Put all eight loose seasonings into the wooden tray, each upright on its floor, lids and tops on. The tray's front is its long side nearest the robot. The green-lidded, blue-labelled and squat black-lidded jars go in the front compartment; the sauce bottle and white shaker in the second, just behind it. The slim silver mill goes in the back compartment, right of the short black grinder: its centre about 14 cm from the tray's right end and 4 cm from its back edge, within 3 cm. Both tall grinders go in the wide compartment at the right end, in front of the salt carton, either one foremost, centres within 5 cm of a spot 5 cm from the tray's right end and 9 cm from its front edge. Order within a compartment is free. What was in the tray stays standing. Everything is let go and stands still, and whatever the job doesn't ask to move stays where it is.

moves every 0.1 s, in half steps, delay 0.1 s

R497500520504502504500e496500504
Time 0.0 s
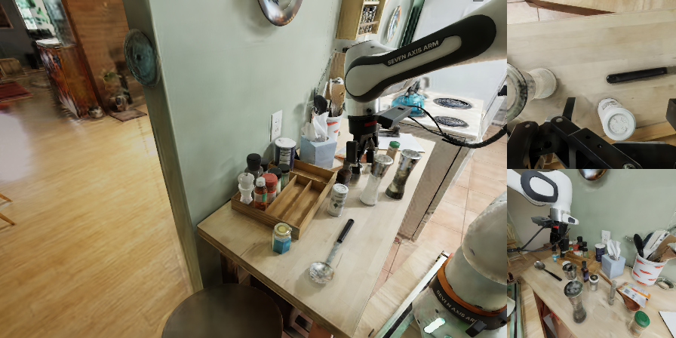C535 R582610405518595476427497432088e622504320

R493498571515510511500e485498517
R494492635528520520500e473498536
R503484686536528525500e462498553
R516478701538530525500e460498563
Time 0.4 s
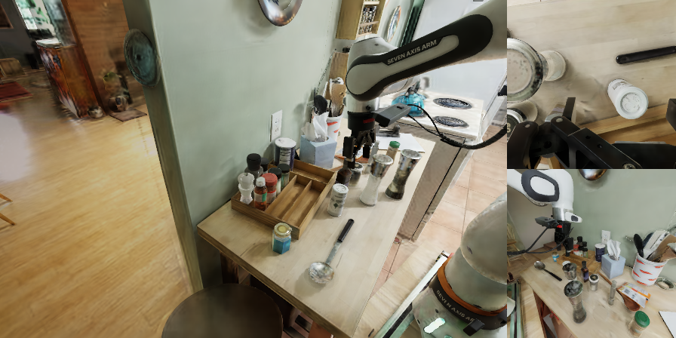C535 R581609415511598485424499435088e621504322

R520482667530522520500e466500561
R511490603515512513500e477500544
R502496554507504508500
R494496525
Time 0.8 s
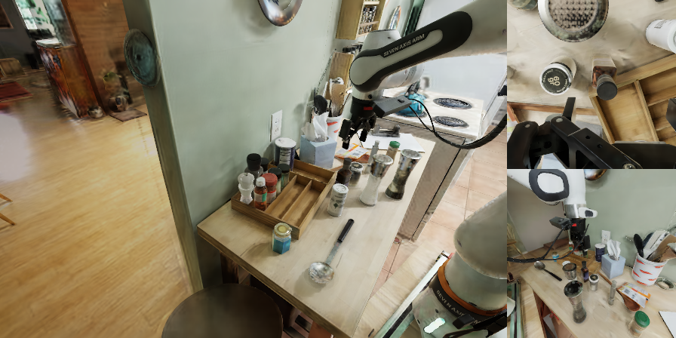C535 R584607437501600499416501445088e617504328

R495494514
R495494510
R497494510
R499496508
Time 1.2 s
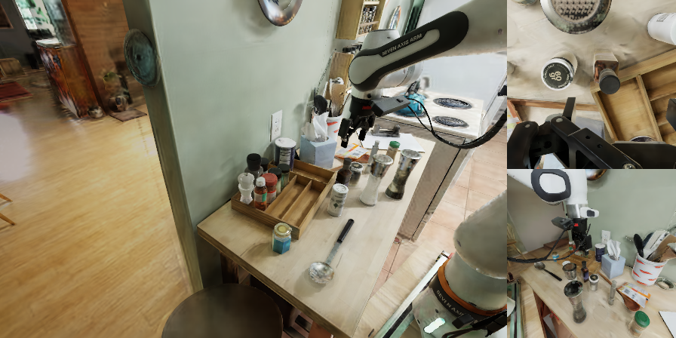C535 R584607439500600500416500445088e616504329

R500500506
R500502504
hold
hold
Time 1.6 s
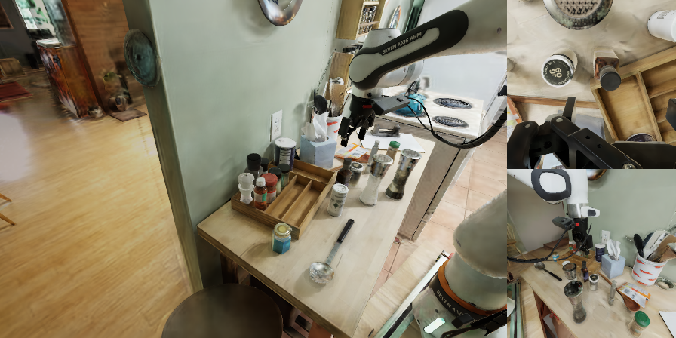C535 R584607439500600500417500445088e616504329

hold
hold
hold
hold
R502528500500498500468
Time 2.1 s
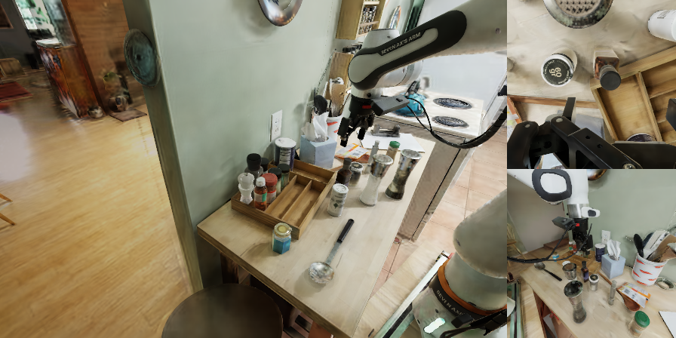C535 R583607440500600500417500445088e616504330

R502558502500496500468
R504576502500496498471
R504592498498498498481
R504598496498498500491
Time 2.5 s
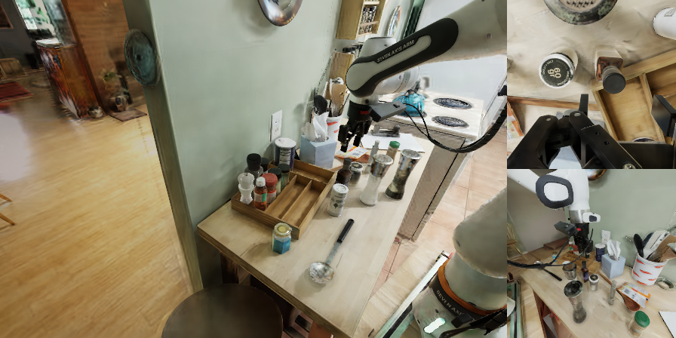C535 R583613441500600501417500444061e615504333

R504590494
R503568492
R503548492
R503526492
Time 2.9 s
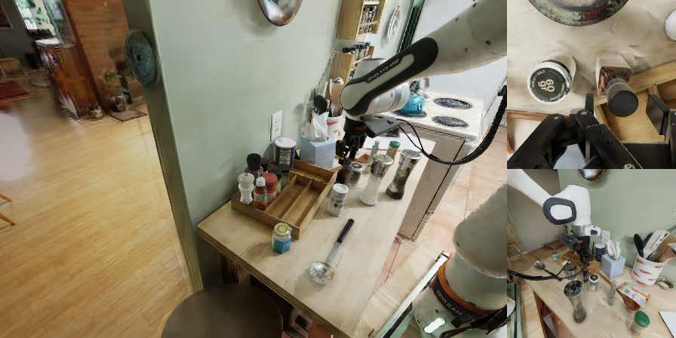C535 R583626441500600500418500443056e612505339

R501514492
R501506492
R503504492
R503504492500500500460
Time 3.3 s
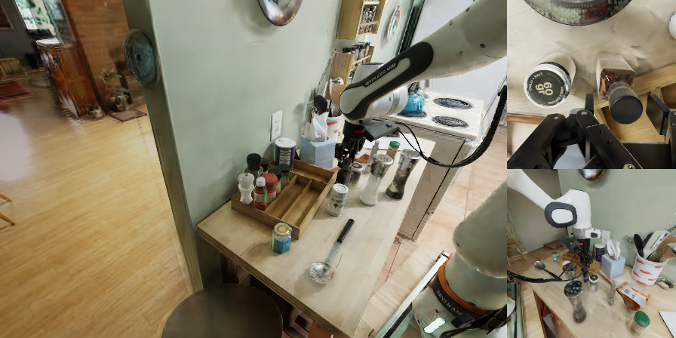C535 R583628441500600500418500443056e611505341

R503504492500500500460
R503504492500500500460
R502502494502500500460
R502498496502500500467
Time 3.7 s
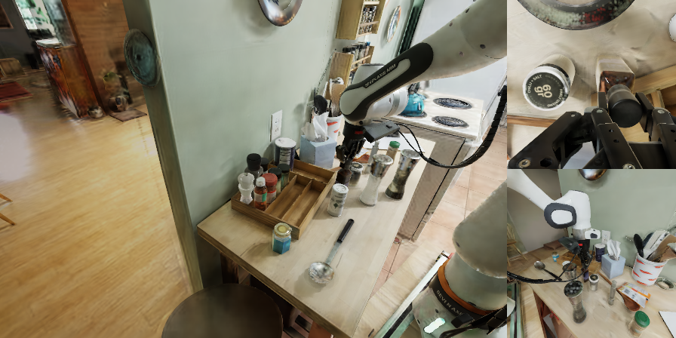C535 R584629441500600500418500443030e611505340

R502498496500500500472
R502498496500500500473
R502498496500500500473
R500498496
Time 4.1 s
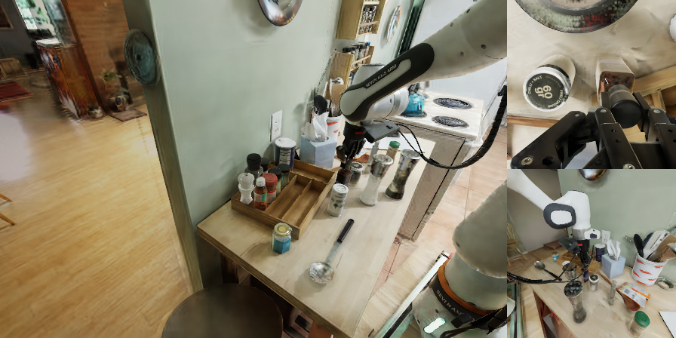C535 R584629440500600500418500443028e611505340

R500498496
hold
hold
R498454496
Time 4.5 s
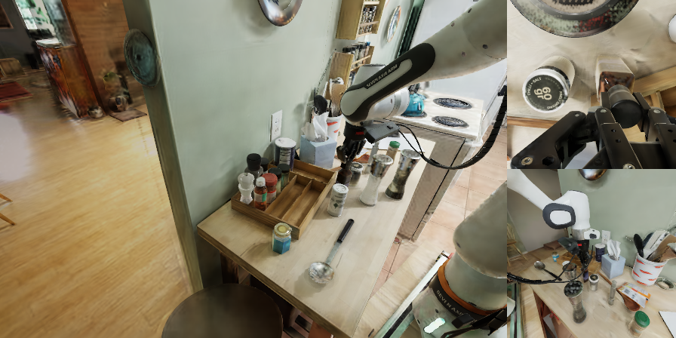C535 R584629440500600500418500443028e612505339

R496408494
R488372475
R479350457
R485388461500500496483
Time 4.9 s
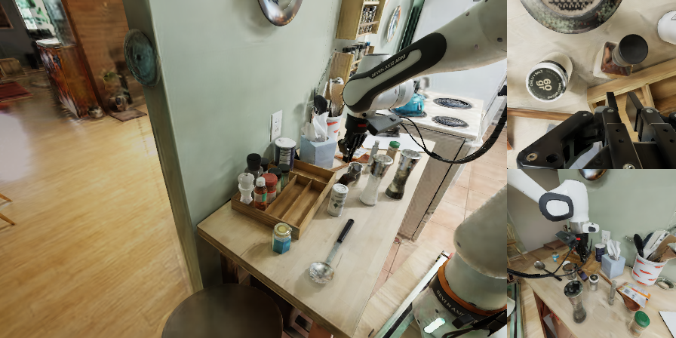C535 R582619438498600500418499442012e614504334

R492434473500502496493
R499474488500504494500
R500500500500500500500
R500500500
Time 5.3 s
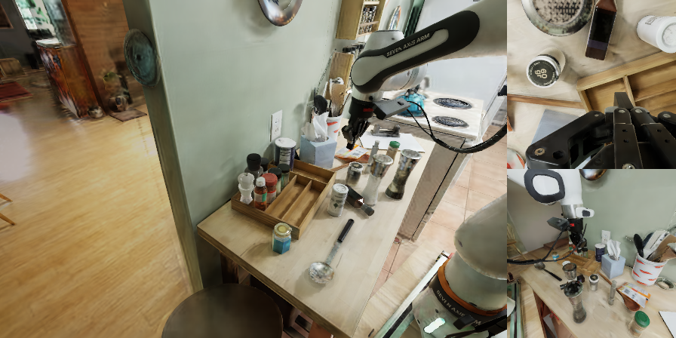C535 R581607434497600502419498441000e618504325

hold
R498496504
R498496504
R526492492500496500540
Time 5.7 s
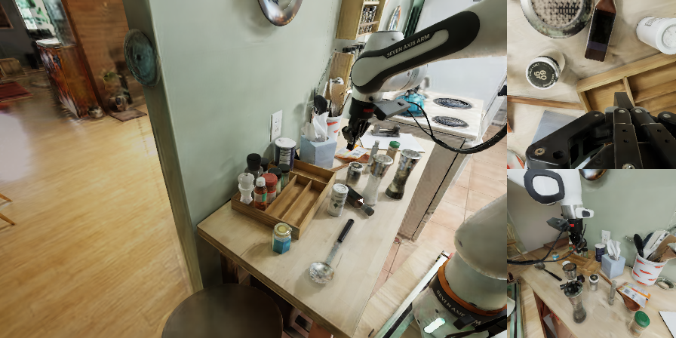C535 R581607434497600501419498441000e618504324

R555486482500492498540
R565484477500492498540
R578480470500490496540
R580478468498490494540
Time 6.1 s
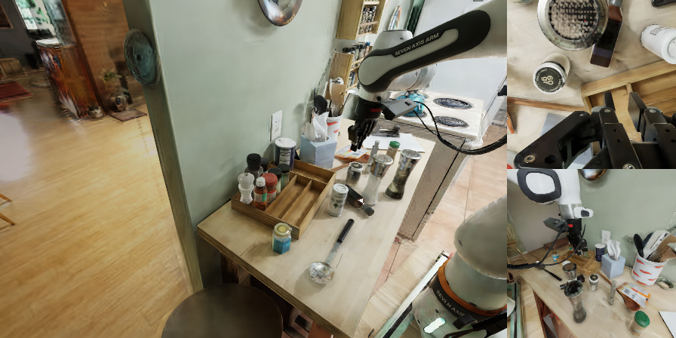C535 R586606433496600502421498438026e620504321

R576480468498490494540
R556484476498492494540
R549486478500494494539
R545488483500494494529
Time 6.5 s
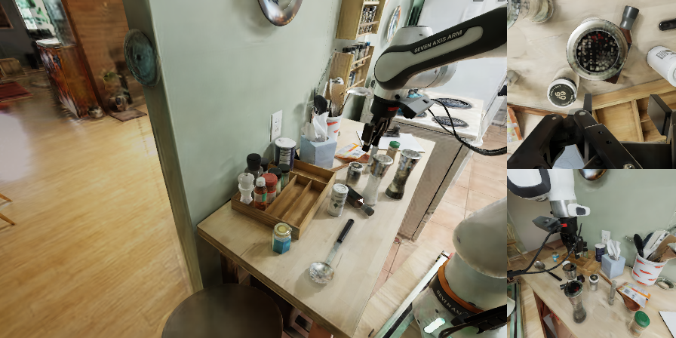C535 R595604429497600501424498435063e624505315

R543490483498494494520
R541490485498496494511
R537490489498496494500
R535490489498496494500
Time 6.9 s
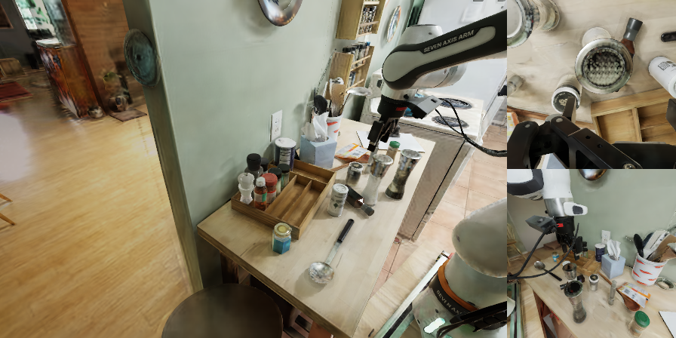C535 R600603427497600501426499433088e625505312

R533490492498498494500
R533490492498498494500
R533490492498498494500
R528492494
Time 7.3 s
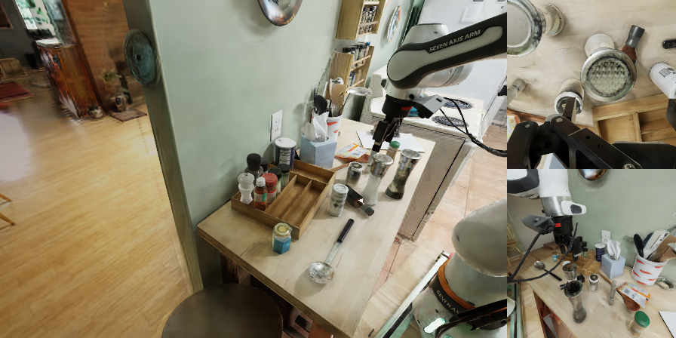C535 R602603425498600501427499431088e626505311

R522492496
R518494497
R516494499
R516494499
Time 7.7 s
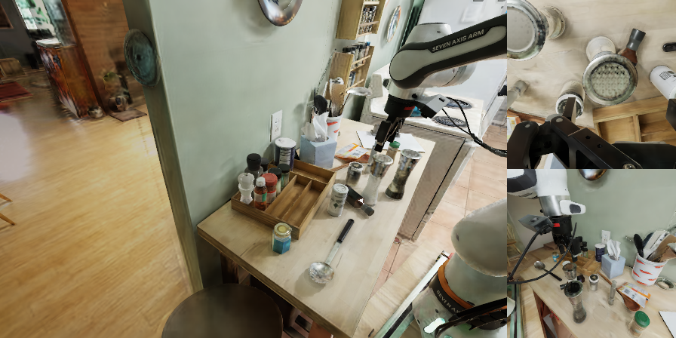C535 R603602425498600501428499431088e626506310

R516494499
R514494501
R508494501
R502494504
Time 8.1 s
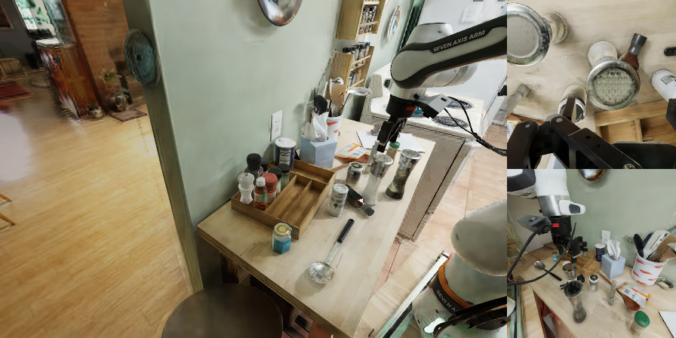C535 R605602424499600500427499431088e626506309

R500494504
R498496504
hold
hold
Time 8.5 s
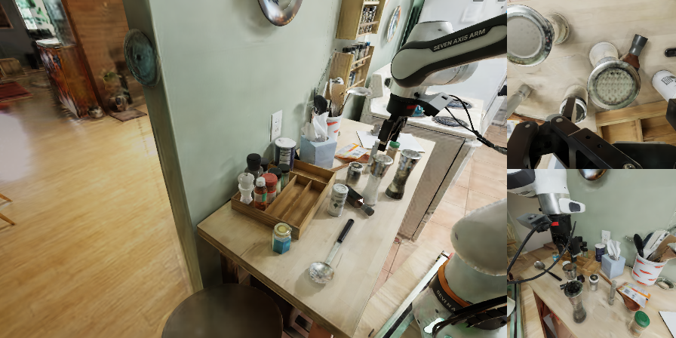C535 R606601425500600500428500431088e626506309

hold
hold
hold
hold
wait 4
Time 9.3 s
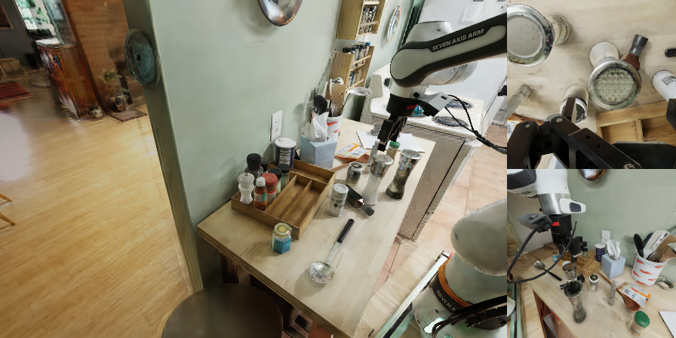C535 R606602425500600500428500431088e625506310

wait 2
R498528500
R498556500
R498582502
R498600502
R500584502
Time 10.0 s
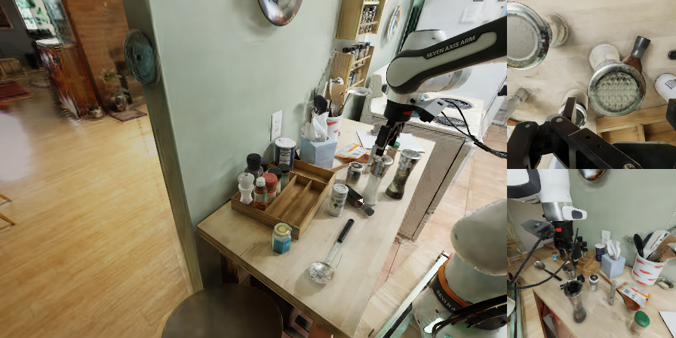C535 R605608425501600499428500431088e624505313

R500564500
R500536500
R500520500506500504500
R500512500506500504460
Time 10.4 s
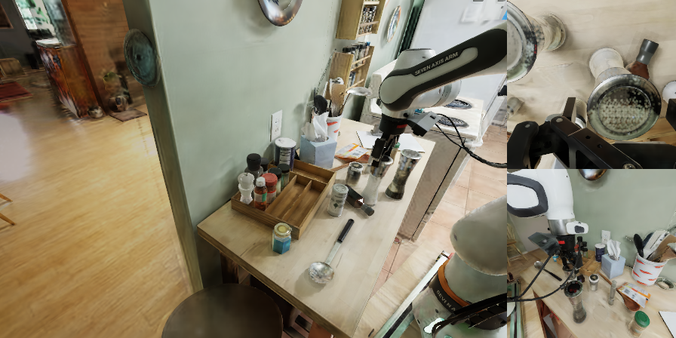C535 R605617425502600498428500431088e623504317

R500508500506500504460
R500506500504500504460
R500506498504500504460
R500506498504500504460
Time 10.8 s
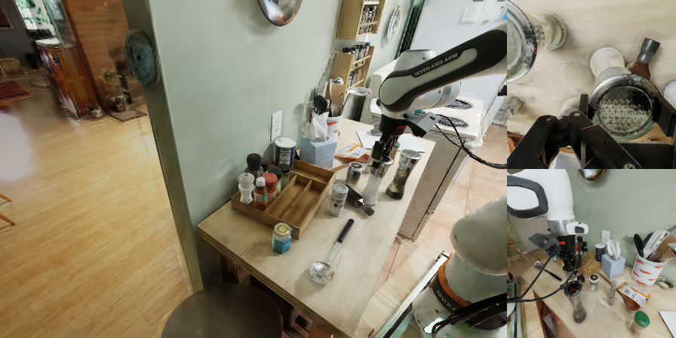C535 R605617425502600498428500431065e623504317

R500506498504500504460
R500506498504500504460
R500506496
R500506496
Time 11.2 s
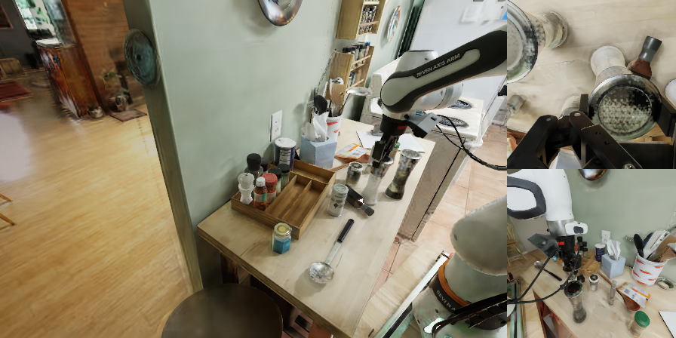C535 R606617425500600501427501431065e623504316

R498508496
R498508496
R498466496
R498426496
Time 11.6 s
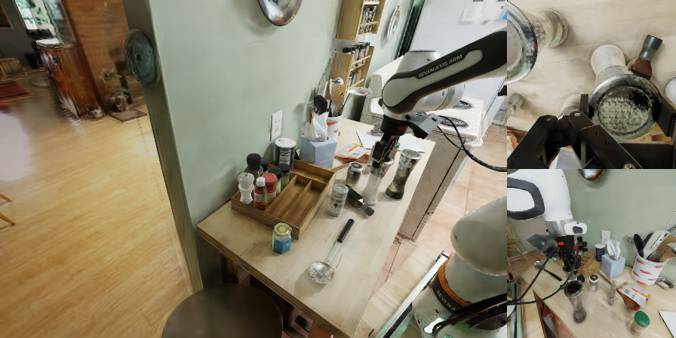C535 R606617426500600502427501431065e624505315

R494386500
R488350507
R477332514
R467328516
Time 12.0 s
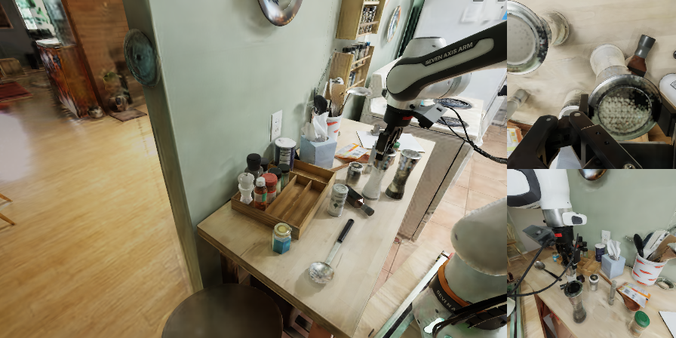C535 R606607426500600501427500431065e625505312

R455334519
R445340522
R455382517
R465422511496506498490
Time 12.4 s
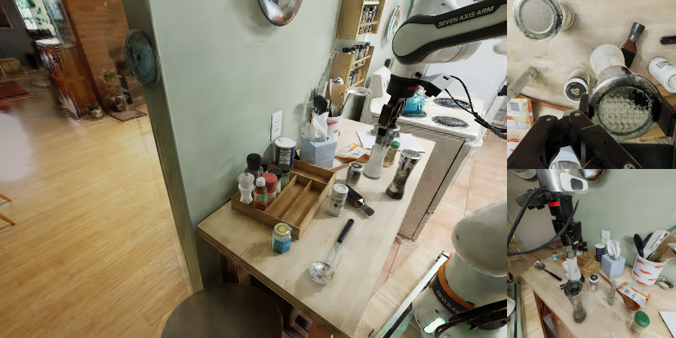C535 R602587429499600503429501429065e626506309

R476456506494506498490
R482470501494506498490
R482472501494506498490
R482470501496506498490
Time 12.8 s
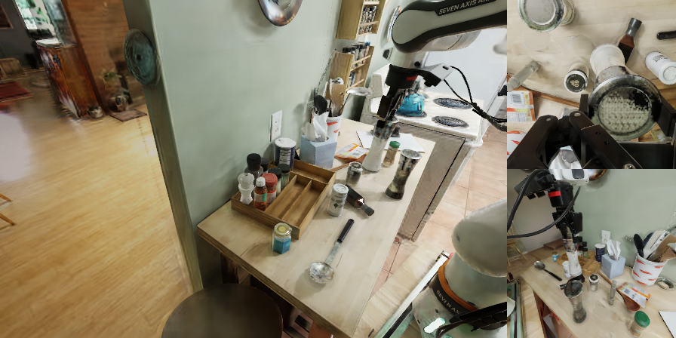C535 R600583429499600502429501429065e625505310

R484470501496506500490
R488476501
R496486500
R500496502
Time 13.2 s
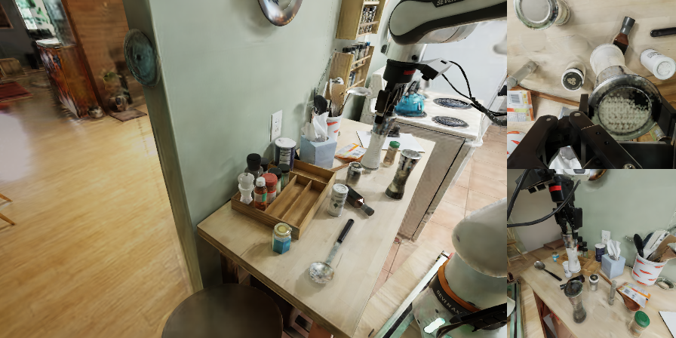C535 R598579429500600500428500431065e624505312

hold
R502504500
R502504498
hold
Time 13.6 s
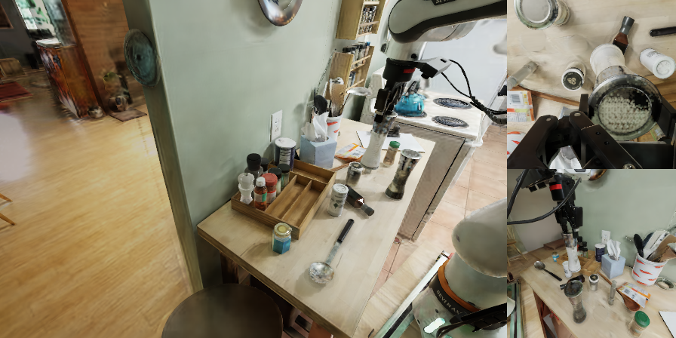C535 R598579430500600500427500431065e624505313

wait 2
R493502509502498500490e496498506
R464510535502494498490e483494537
R419526574502488498490e462490583
R368546614504480496490e437490633
R326574641502474496490e414498673
